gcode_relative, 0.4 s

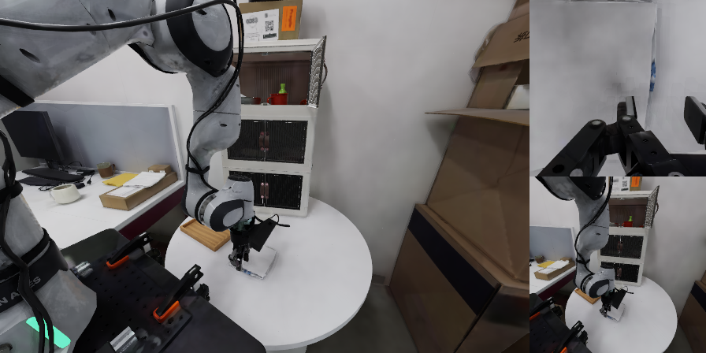R 418 -74 47, 0 1 -100, -99 -10 0, 45. Camera 29 -389 602, 80 46 -39, 50 -87 0

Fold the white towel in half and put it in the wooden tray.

G91 G1 X0.0 Y0.6 Z-17.2 A0.0 B0.0 C0.0 S45.2
